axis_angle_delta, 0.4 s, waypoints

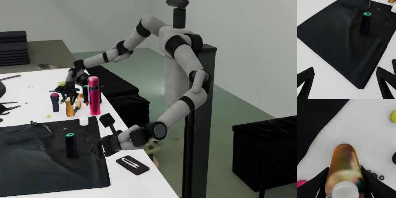R 531 -471 88, 14 11 -98, 65 -76 0, 44. L 518 393 219, 45 -78 -43, -87 -50 0, 89. Base. Camera 732 1530 824, -32 -88 -34, -94 34 0

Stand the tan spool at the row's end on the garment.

right position: 0.5 0.9 1.7; rotation: 0.36 -0.73 0.58 1.0; gripper: 2.9
left position: 0.0 0.0 0.0; rotation: -0.70 0.33 0.64 0.1; gripper: 9.0
base: 0.0 0.0 0.0
